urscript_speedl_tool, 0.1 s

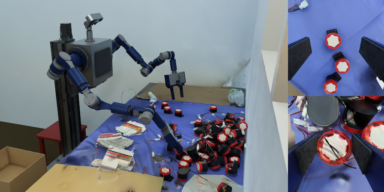R 204 825 1387, 57 82 6, 11 0 -99, 50. L 243 722 1964, 15 97 -21, -81 0 -58, 75. Camera 868, 0 34 94, 100 0 0

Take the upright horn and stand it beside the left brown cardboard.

speedl(in_tool([0.000, 0.000, 0.000, 0.00, 0.00, 0.00]), a=5) # right
rq_move(121) # right
speedl(in_tool([0.000, 0.000, 0.000, 0.00, 0.00, 0.00]), a=5) # left
rq_move(37) # left
